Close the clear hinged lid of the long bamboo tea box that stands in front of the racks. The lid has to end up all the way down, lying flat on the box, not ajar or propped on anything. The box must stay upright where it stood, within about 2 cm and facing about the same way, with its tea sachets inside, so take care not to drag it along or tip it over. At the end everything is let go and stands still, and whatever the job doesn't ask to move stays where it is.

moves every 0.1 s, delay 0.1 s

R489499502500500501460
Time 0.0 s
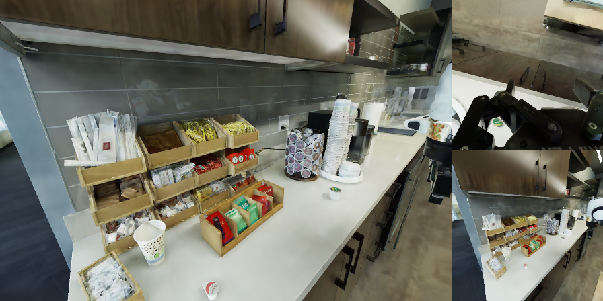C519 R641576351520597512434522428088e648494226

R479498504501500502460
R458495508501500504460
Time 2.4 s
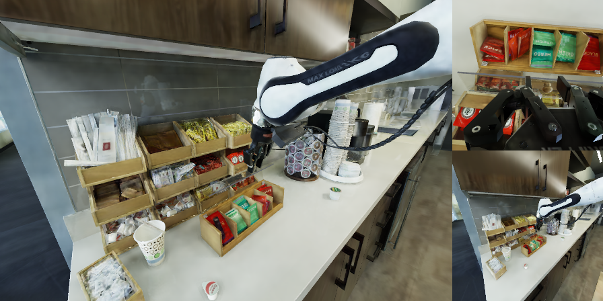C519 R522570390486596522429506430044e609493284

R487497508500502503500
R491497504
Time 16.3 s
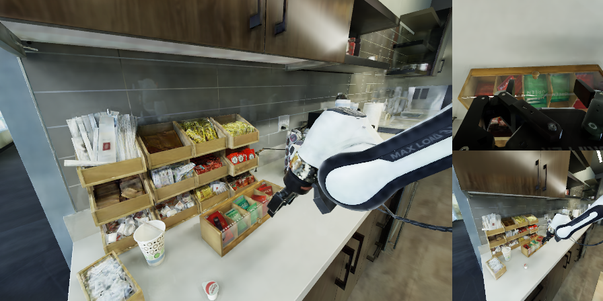C519 R540596365474592531423500436088e623486266

done
